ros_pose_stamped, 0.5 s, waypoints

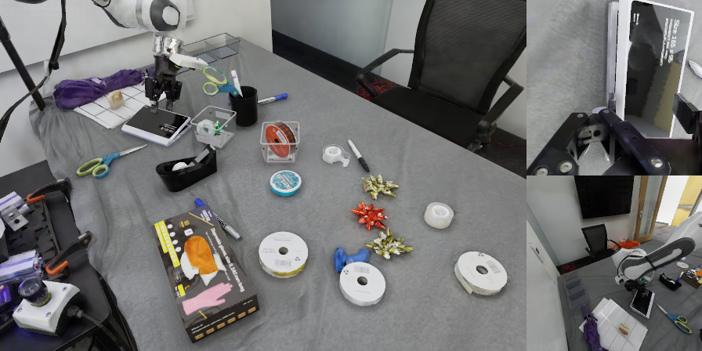R 528 255 48, -44 -23 -87, -78 -38 50, 62. Camera 265 -721 615, 40 62 -67, 81 -58 -6
pose: {position: {x: 0.5283, y: 0.2549, z: 0.0483}, orientation: {x: 0.821, y: -0.510, z: -0.129, w: 0.221}}
gripper: {position: 0.0623}

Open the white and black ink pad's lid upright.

pose: {position: {x: 0.5262, y: 0.2564, z: 0.0522}, orientation: {x: 0.819, y: -0.511, z: -0.138, w: 0.219}}
gripper: {position: 0.0620}
